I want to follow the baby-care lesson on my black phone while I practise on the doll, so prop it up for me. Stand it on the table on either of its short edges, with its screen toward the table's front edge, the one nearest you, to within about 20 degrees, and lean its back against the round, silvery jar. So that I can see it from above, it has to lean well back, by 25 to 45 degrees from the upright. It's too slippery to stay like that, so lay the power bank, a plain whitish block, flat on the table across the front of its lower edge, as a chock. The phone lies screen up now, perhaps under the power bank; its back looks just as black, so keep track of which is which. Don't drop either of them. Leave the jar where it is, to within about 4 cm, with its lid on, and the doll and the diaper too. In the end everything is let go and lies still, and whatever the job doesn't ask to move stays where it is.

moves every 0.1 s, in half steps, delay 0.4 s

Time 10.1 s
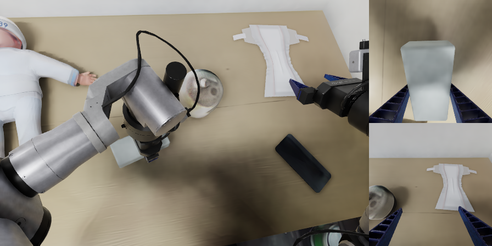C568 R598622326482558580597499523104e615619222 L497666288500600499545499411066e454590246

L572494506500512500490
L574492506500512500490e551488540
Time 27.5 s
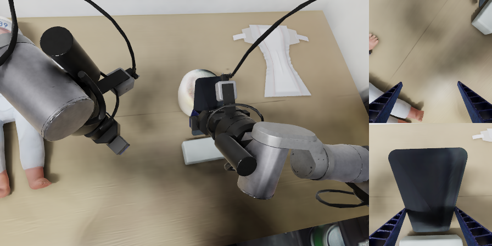C568 R541655313486572568598500520089e614601261 L476642291517597519575500433102e430555228

R502514496
R500512496
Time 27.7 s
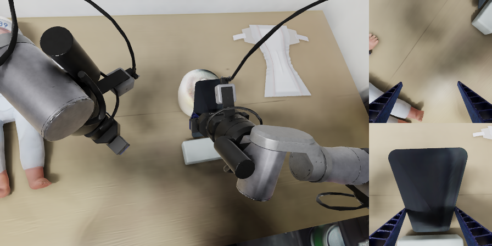C568 R541657313486572568598500520089e614601260 L476642291517597519575500433102e430555228

R500512494
R500508496
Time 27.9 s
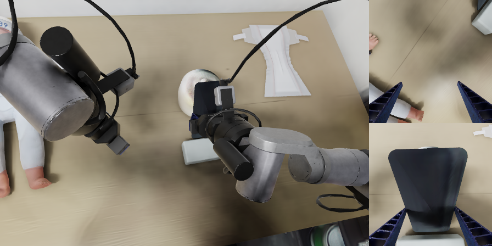C568 R541659312486572568598500520089e614602260 L476642291517597519575500433102e430555228

R502504498
hold
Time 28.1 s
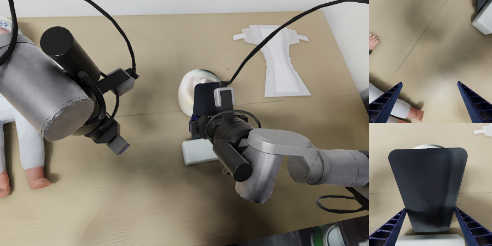C568 R541660312486572568598500520089e614602260 L476642291517597519575500433102e430555228

hold
R500502500500498500516
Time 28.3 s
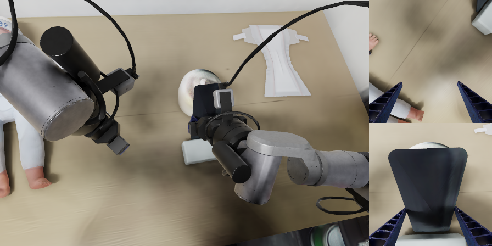C568 R541661311486572568598500520089e614603259 L476642291517597519575500433102e430555228

R500502500500498500516
R504502500500500500514
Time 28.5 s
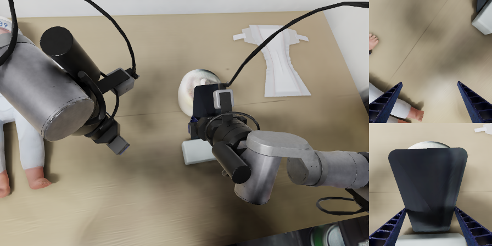C568 R541661311486572568598500520089e614603259 L476642291517597519575500433102e430555228

hold
hold
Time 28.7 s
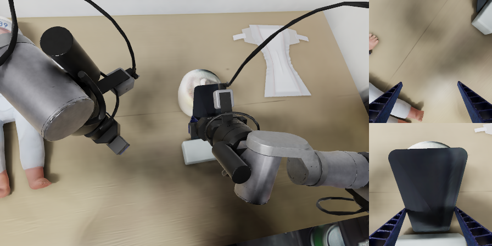C568 R541661311486572568598500520089e614603259 L476642291517597519575500433102e430555228

hold
hold
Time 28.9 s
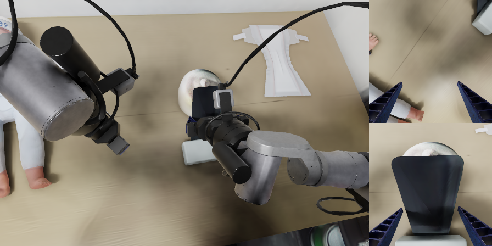C568 R541661312486571569598500520102e614603259 L476642291517597519575500433102e430555228

R503484484494500500500
R506468470492500499500
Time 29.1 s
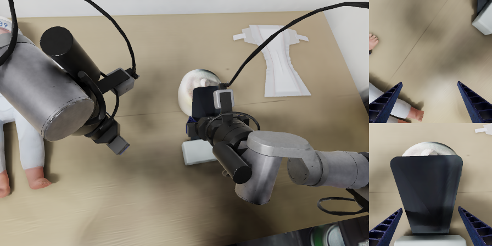C568 R541661312486571569598500520103e614603259 L476642291517597519575500433102e430555228

R510440471490500499500
R518424473486500497500
R521406490486500499500
R524404498486498499500
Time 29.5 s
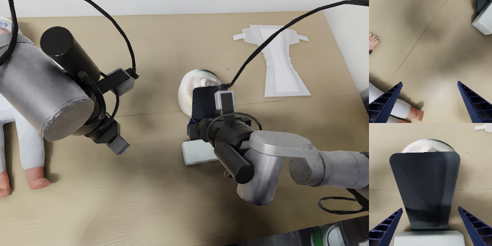C568 R542659309486573567598500520103e615602259 L476642291517597519575500433102e430555228

R516438505494500500500
R502478504
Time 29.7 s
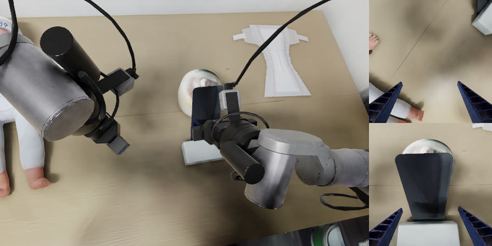C568 R544653306488577563598500520103e615601261 L476642291517597519575500433102e430555228

hold
hold
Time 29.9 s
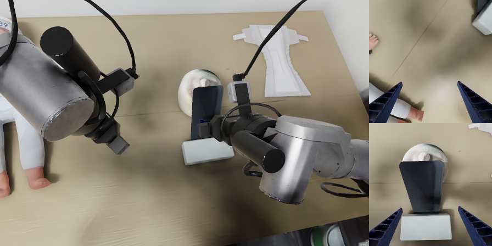C568 R547644304488581558598500520103e616598264 L476642291517597519575500433102e430555228

hold
hold
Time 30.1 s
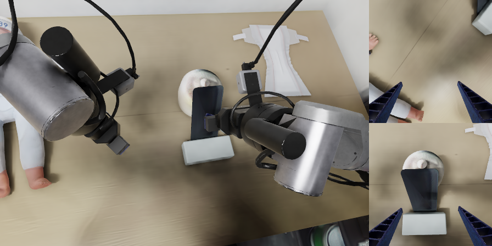C568 R548639305488581557598500520103e616596266 L476642291517597519575500433102e430555228

hold
hold
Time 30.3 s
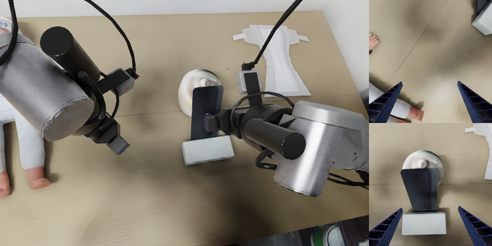C568 R548639305488581557598500520103e616596266 L476642291517597519575500433102e430555228

hold
hold
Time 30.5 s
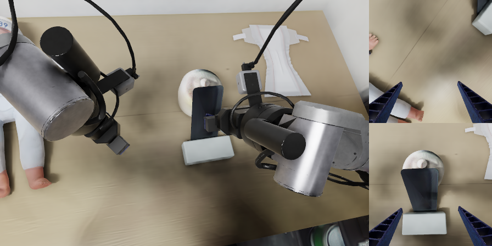C568 R548639305488581557598500520103e616596266 L476642291517597519575500433102e430555228

hold
hold
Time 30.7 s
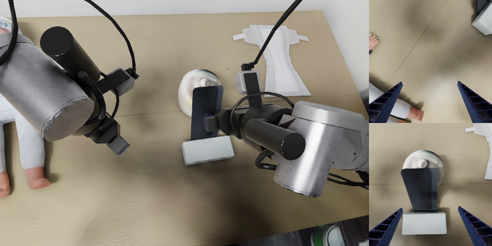C568 R548639305488581557598500520103e616596266 L476642291517597519575500433102e430555228

hold
hold
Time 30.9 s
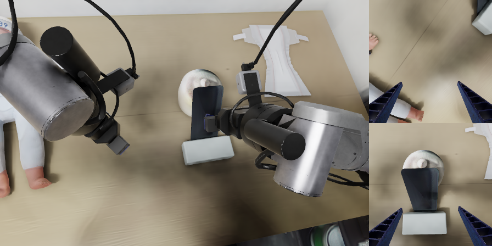C568 R548639305488581557598500520103e616596266 L476642291517597519575500433102e430555228

hold
hold
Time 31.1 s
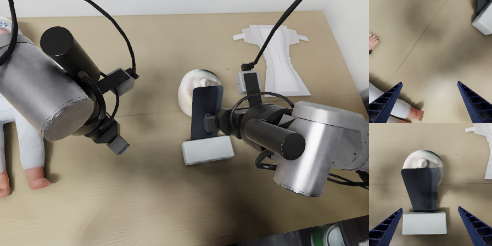C568 R548639305488581557598500520103e616596266 L476642291517597519575500433102e430555228

hold
hold
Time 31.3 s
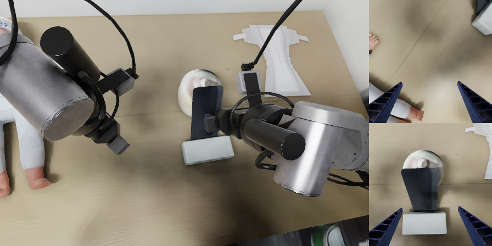C568 R548639305488581557598500520103e616596266 L476642291517597519575500433102e430555228

done
